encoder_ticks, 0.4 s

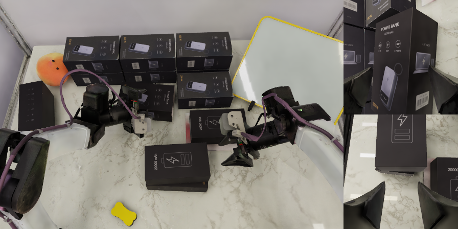R joints 10 85 62 -58 -57 -78, 240 -132 151, -8 84 -54, 100 8 -2, 50. L joints -16 107 51 23 40 75, 427 96 77, 44 -80 -41, -70 -2 -72, 87. Camera -14 -11 850, 46 2 -89, 1 -100 -2
2164,3016,2751,1388,1403,1164,50,1867,3263,2623,2315,2503,2902,87

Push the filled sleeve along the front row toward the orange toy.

2164,3016,2751,1388,1403,1164,50,1848,3270,2627,2332,2485,2877,87
